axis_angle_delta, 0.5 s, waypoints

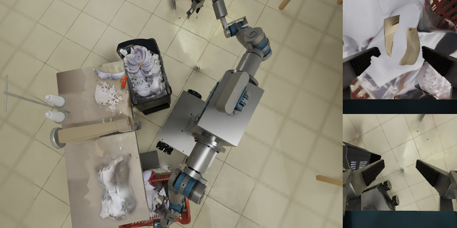R 484 -714 76, 19 -9 -98, -42 -91 0, 79. L -16 727 -311, 26 -5 -97, -18 -98 0, 91. Base. Camera 136 251 1394, 8 -14 -99, -87 -49 0

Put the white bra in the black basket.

right position: -0.1 -0.1 0.3; rotation: -0.78 0.57 -0.27 0.2; gripper: 8.0
left position: -0.3 0.5 2.7; rotation: 0.07 -0.49 -0.87 2.0; gripper: 9.3
base: 0.0 0.0 0.0
